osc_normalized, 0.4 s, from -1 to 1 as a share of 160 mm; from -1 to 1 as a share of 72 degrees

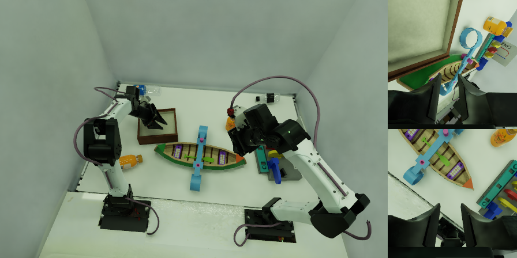R 197 -136 275, 43 37 -83, 65 -76 0, 37. L 371 198 132, 26 -63 -73, 37 -63 68, 29. Camera -195 21 944, 56 2 -83, 7 -100 2

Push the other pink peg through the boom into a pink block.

[0.000, 0.000, 0.000, 0.000, 0.000, 0.000, 0.15, 0.090, 0.304, -0.035, 0.064, 0.297, 0.434, 0.32]
